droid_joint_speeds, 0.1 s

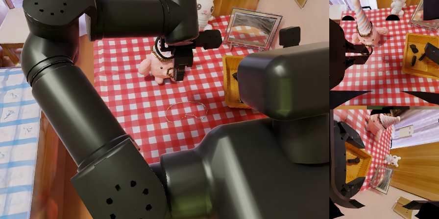R joints 3 -14 -10 -147 -32 82 -11, 484 -243 151, 82 10 -56, 14 -99 2, 108. L joints -113 27 -108 -112 62 71 -27, 445 57 155, 23 -2 -97, -97 8 -23, 7. Camera -88 208 807, 53 -10 -84, -19 -98 1

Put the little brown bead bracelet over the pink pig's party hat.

[0.00, 0.00, 0.00, 0.00, 0.00, 0.00, 0.00, 0.00, -0.32, 0.28, -0.11, -0.09, -0.38, -0.17, 0.05, 1.00]
